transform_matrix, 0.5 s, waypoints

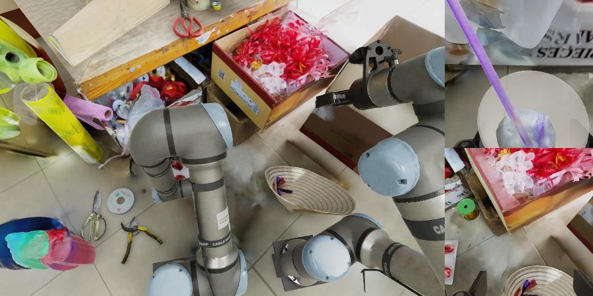R 375 -277 621, 50 2 -86, 0 -100 -3, 88. L 560 210 128, 62 40 -68, 54 -84 0, 82. Camera 18 125 1096, 47 -14 -87, -17 -98 7
right matrix: 0.864 0.003 0.503 0.375 -0.011 -1.000 0.024 -0.277 0.503 -0.026 -0.864 0.621; gripper: 0.088
left matrix: 0.574 0.541 0.615 0.560 0.368 -0.841 0.397 0.210 0.732 -0.001 -0.682 0.128; gripper: 0.082

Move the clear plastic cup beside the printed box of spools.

left matrix: 0.573 0.540 0.617 0.520 0.365 -0.842 0.398 0.406 0.734 -0.002 -0.679 0.114
